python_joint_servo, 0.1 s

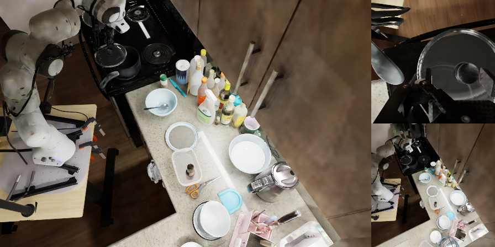R joints 31 19 27 -96 9 98 45, 277 505 183, -41 -6 -91, -18 98 2, 70. Camera 620 -546 1185, 5 46 -88, 100 -9 2
arm.servo_j([0.535, 0.334, 0.468, -1.669, 0.156, 1.703, 0.791])
arm.gripper.move(0.070)

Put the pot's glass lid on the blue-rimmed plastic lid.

arm.servo_j([0.570, 0.385, 0.468, -1.608, 0.137, 1.684, 0.852])
